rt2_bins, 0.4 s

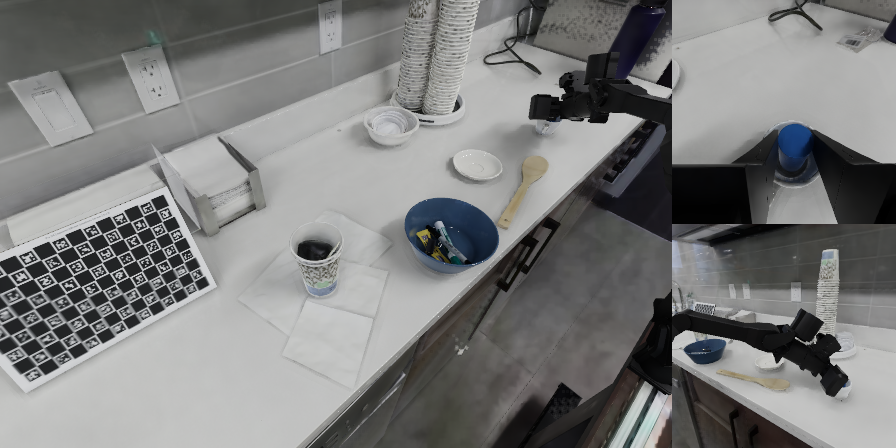R 476 -452 65, 60 -56 -57, -69 -72 -1, 24. Camera 177 588 563, 52 -45 -73, -65 -76 0

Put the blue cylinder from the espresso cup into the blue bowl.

0 126 133 173 127 126 128 255
